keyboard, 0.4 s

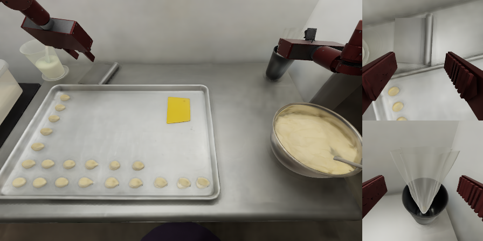R 413 346 592, 11 34 93, 99 0 -12, 88. L -361 385 564, 8 92 39, 97 1 -22, 58. Base. Head 0 54. Camera 534, 0 82 58, 100 0 0

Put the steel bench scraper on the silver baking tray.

R> a3 r45 s39 k10 j1 L> d26 f63 w39 k5 e2 j1 x1 B 0 0 -0.2
